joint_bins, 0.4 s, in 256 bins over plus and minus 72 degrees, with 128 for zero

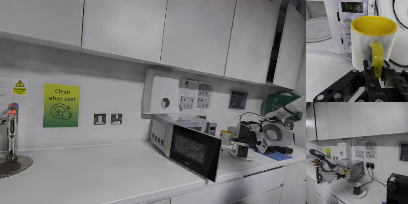R joints -7 -22 -12 -155 128 151 36, 506 -116 166, 92 14 -36, 14 -99 -2, 14. Camera -121 960 484, 86 -49 -10, -48 -87 12

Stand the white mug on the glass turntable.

132 129 134 126 136 126 123 0
